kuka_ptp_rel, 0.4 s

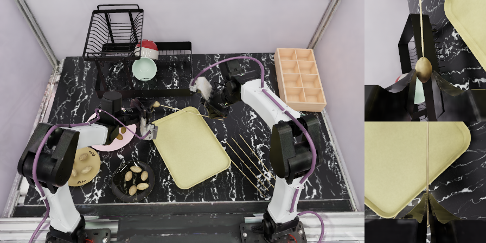R joints 15 108 88 -49 -29 -51, 384 -137 130, 18 55 -82, 95 -31 0, 2. L joints -19 109 53 29 40 94, 446 71 120, 45 -83 -34, -37 18 -91, 22. Camera -151 -25 956, 53 -1 -85, -4 -100 -1

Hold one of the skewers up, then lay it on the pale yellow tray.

R: PTP_REL {A1 -0.06, A2 -0.14, A3 -0.19, A4 0.08, A5 0.00, A6 0.04}
R: GRIP(0.0)
L: PTP_REL {A1 -1.30, A2 -0.16, A3 0.23, A4 -0.44, A5 -0.58, A6 -0.25}
L: GRIP(19.8)
